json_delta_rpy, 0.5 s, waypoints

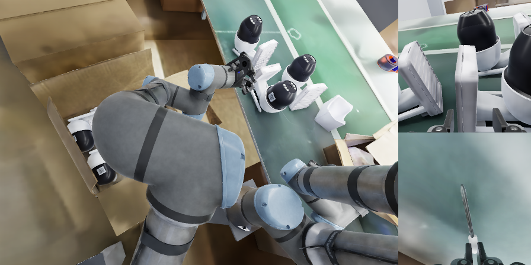R 22 -615 35, 31 -42 -85, 81 59 0, 9. L 440 -493 118, 7 -91 -40, -99 -1 -15, 45. Camera 123 54 727, 25 -36 -90, -41 -88 24

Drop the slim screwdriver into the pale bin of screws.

{"right": {"position": {"x": 95.8, "y": -10.1, "z": 79.3}, "rotation": {"roll": 2.9, "pitch": 0.3, "yaw": -9.9}, "grip": 0.00}, "left": {"position": {"x": 0.3, "y": 0.1, "z": 0.1}}}
